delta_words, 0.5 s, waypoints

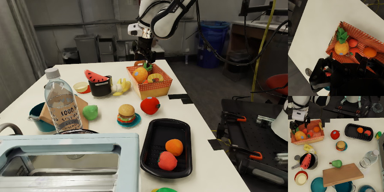R -19 297 881, -16 94 30, 72 32 -61, 88. Camera 439, -1 50 87, 100 2 0

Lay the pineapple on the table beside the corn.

R left 2 down 2 near 2 tipnear 2 ccw 1
